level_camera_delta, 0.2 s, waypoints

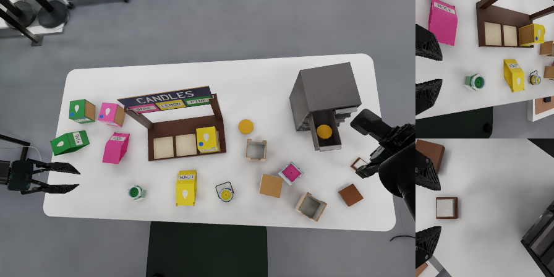R 360 809 110, 0 100 0, 71 0 70, 54. L -516 704 65, 64 77 0, 0 0 -100, 30. Camera 861, -15 96 24, 99 15 0

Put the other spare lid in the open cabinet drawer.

R500513499499500500501 L500500500500500500501
